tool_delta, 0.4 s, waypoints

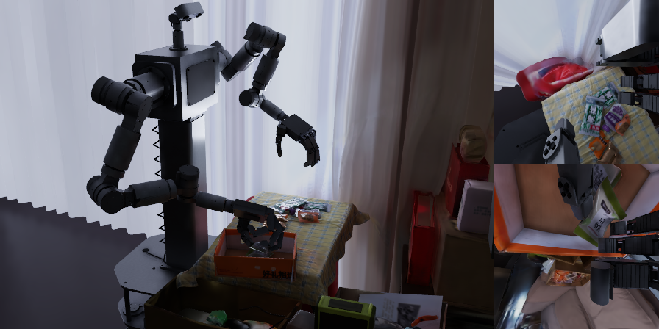R 36 822 1488, -3 89 -45, -84 22 50, 31, tips -59 -72 132, -76 -128 142, -37 -113 120, -6 -90 63. L 192 702 2026, -28 95 13, 93 30 -22, 99, tips -59 60 142, -81 170 130, -61 197 128, -11 105 33. Camera 897, 0 34 94, 100 0 0

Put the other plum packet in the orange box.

R492504517500500500499t500500500m500501499r500500500 L498499500500499500501t500501500i500500500m500500500r500500500
